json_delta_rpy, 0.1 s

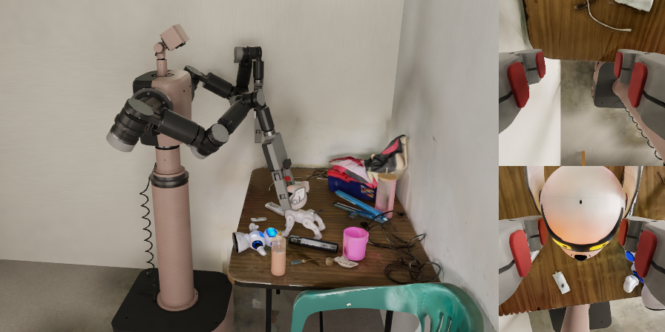R 515 -132 133, 30 -3 -95, -19 -98 -3, 106. L 342 422 218, 0 -1 -100, 4 -100 2, 104. Camera 529 -1776 875, -10 93 -34, 99 10 0

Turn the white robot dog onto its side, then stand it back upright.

{"right": {"position": {"x": 0.2, "y": 0.0, "z": -0.9}}, "left": {"grip": 1.00}}
